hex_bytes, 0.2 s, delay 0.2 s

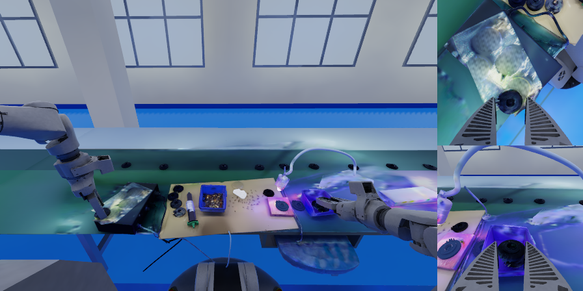R 434 532 532, -8 55 83, 100 1 9, 54. L -442 518 475, 6 100 4, 61 0 -79, 61. Base. Camera 602, 0 46 89, 100 0 0

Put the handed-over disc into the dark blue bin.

80681189D7FC807803B827FA8018198008008007FF800800800
